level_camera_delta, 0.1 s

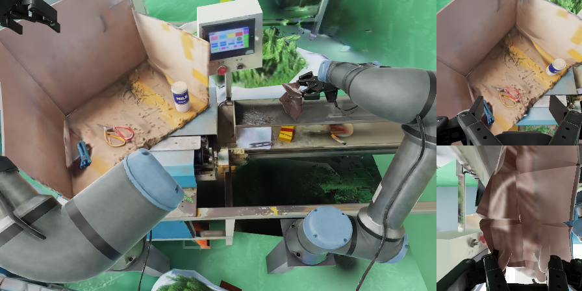R 295 753 742, -96 29 -3, 3 0 -100, 50. L -435 349 554, 2 87 48, 100 -2 1, 87. Camera 860, -2 85 53, 100 2 0

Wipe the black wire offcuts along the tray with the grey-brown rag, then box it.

R531512500500500499461 L500500500500500500501
